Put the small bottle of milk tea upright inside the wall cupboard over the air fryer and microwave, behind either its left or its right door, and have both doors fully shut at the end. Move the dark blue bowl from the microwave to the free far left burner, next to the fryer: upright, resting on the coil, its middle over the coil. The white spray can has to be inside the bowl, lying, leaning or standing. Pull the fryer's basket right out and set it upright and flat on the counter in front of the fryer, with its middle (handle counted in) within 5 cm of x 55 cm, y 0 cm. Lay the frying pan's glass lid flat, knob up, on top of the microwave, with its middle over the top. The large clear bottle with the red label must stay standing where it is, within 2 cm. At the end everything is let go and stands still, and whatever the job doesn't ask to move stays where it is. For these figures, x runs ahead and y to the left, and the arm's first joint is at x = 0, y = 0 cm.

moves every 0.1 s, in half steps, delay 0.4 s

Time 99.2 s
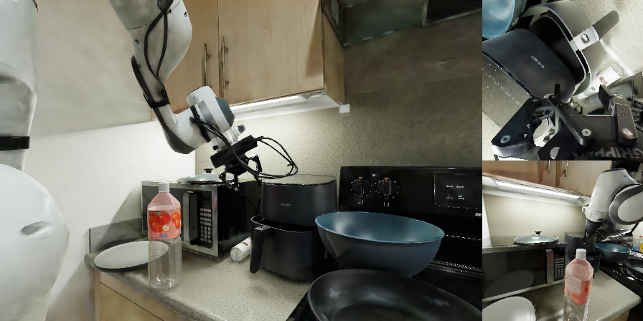C500 R509527443544584531411546501059e449435316

R499544448510552526500
R498544449510552526500
R498544449508552527500
R499532456506538519500
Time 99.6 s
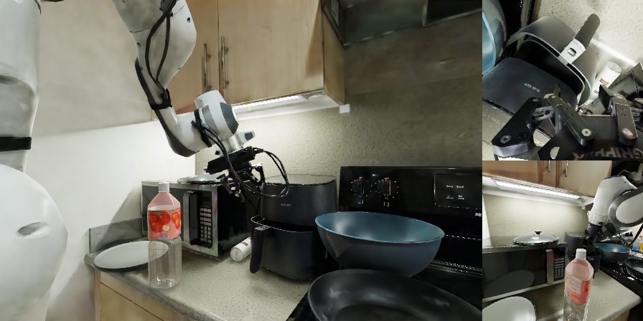C500 R510533438537589527408531525059e450435317

R499530459504536517500
R497526460505534514500
R497526460505534514500
R498522464501526510500
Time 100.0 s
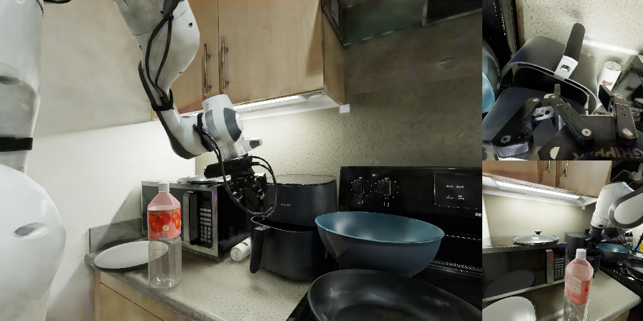C500 R510539435531592524413516547059e451435317

R497520466501524510500
R497520466501524510500
R495522464502528511500
R497524463502528511500
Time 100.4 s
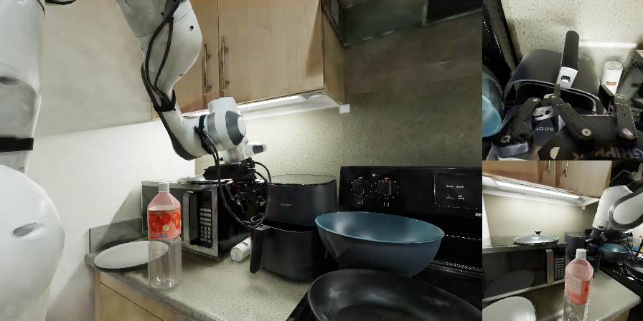C500 R510542432526594523420508560059e451435317

R497520466502524509500
R498514470500516506500
R498510473498510501500
R497508476498508501500
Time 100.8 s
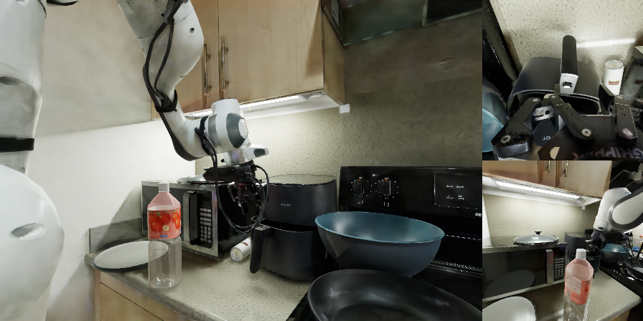C500 R510544431523595522426502568059e452435317

R497508476497508500500
R497508476497506500500
R497506479
R496500483
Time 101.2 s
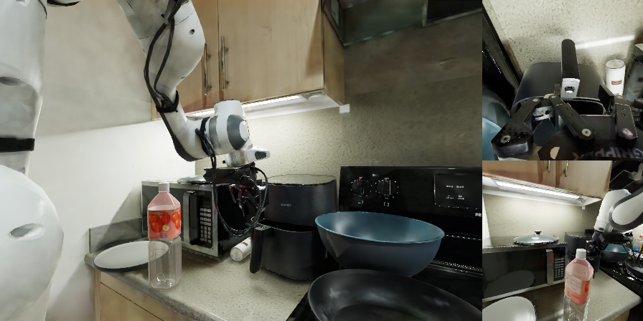C500 R510545430522595522430499572059e452435318

R495494488
R496492493
R498492494
R500496497
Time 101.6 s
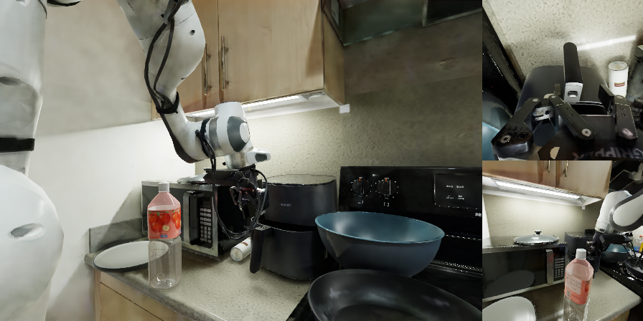C500 R510547428521595521432499573059e452435317

hold
hold
hold
hold
